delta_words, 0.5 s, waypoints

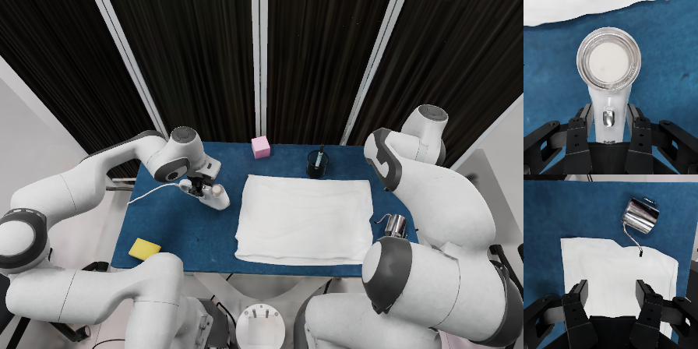R 418 876 512, 0 100 0, -2 0 -100, 55. L -233 1005 553, -1 100 1, -31 1 -95, 39. Camera 1147, -1 85 52, 100 1 0

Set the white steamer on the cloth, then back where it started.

R right 0 close 1 L left 68 down 9 away 1 cw 2 close 39
